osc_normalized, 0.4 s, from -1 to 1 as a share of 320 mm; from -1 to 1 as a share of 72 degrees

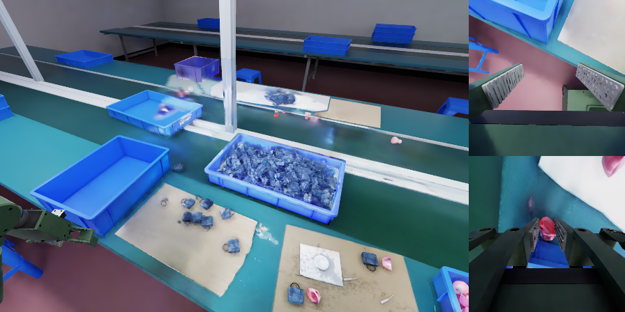R 244 -817 33, 1 17 -98, -100 2 0, 27. L 454 441 104, 33 2 -94, 1 -100 -1, 85. Base. Camera 109 2 679, 79 1 -61, 1 -100 0

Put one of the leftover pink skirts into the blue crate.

[0.001, -0.042, 0.242, -0.003, -0.003, -0.001, 0.48, 0.000, 0.000, 0.000, 0.000, 0.000, 0.000, -1.00, 0.000, 0.000, 0.000]
